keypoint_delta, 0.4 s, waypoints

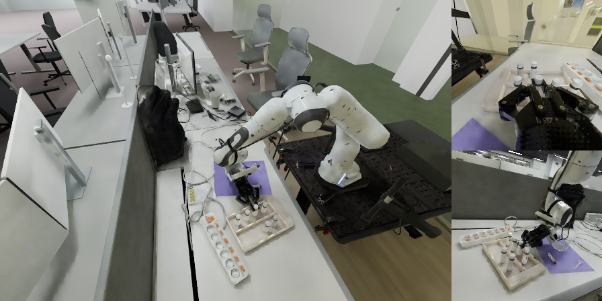R 139 857 516, 45 31 -84, -88 0 -48, 22. Camera 931, 0 68 73, 100 1 0

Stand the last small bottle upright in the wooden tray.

R500508499485497491525497511
